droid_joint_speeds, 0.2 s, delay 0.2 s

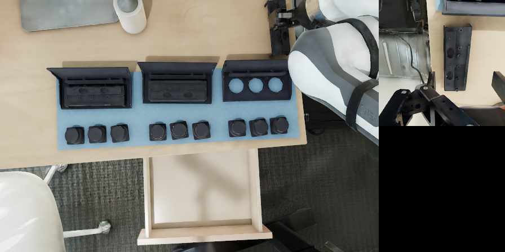R joints -25 47 19 -90 -23 145 16, 735 -122 115, 18 -4 -98, 18 98 -1, 74. Camera 525 199 793, 6 -6 -100, -24 -97 4

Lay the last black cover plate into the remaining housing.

[0.00, -0.01, 0.00, -0.01, 0.00, 0.00, 0.01, 0.15]
